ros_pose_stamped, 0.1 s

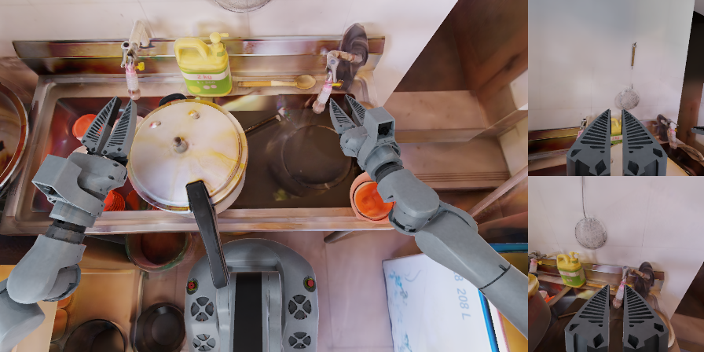R 739 -247 515, 90 23 -38, 25 -97 0, 31. L 645 224 661, 97 -26 1, -26 -96 6, 24. Camera 325 -49 1186, 31 0 -95, -1 -100 0
right_pose: {position: {x: 0.7389, y: -0.2472, z: 0.5155}, orientation: {x: -0.824, y: -0.103, z: -0.553, w: 0.069}}
right_gripper: {position: 0.0309}
left_pose: {position: {x: 0.6449, y: 0.2244, z: 0.6614}, orientation: {x: 0.701, y: -0.071, z: 0.700, w: 0.115}}
left_gripper: {position: 0.0239}

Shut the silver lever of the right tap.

finished: true
